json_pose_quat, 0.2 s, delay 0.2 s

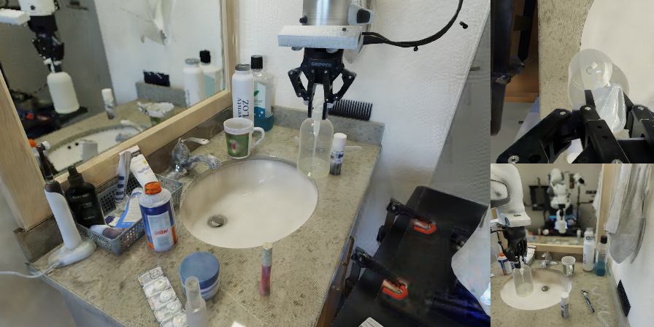R 387 -18 251, -4 2 -100, 97 23 -3, 27. Camera 97 570 502, 55 -66 -51, -77 -64 -1
{"arm": {"position": [0.387, -0.018, 0.251], "rotation": [0.020, -0.620, -0.785, 0.004], "gripper": 0.027}}

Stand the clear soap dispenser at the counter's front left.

{"arm": {"position": [0.317, 0.098, 0.279], "rotation": [0.000, -0.666, -0.746, 0.001], "gripper": 0.000}}
